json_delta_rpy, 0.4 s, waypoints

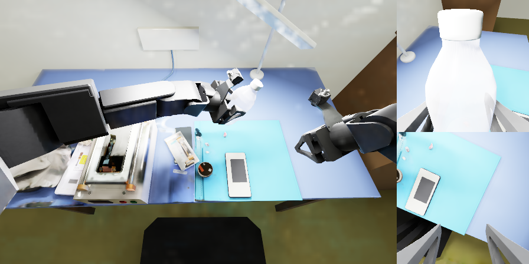R 413 -251 197, 29 13 -95, 42 -91 0, 59. L 553 -96 176, 25 -84 -48, -96 -26 -5, 59. Base. Camera 221 25 587, 50 -1 -86, -1 -100 0

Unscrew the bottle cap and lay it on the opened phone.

{"right": {"position": {"x": -2.5, "y": -0.5, "z": -0.6}, "rotation": {"roll": -0.4, "pitch": 0.9, "yaw": 0.3}, "grip": 0.60}, "left": {"position": {"x": -27.5, "y": -86.9, "z": -35.4}, "rotation": {"roll": -21.0, "pitch": -4.0, "yaw": 2.2}, "grip": 0.18}}
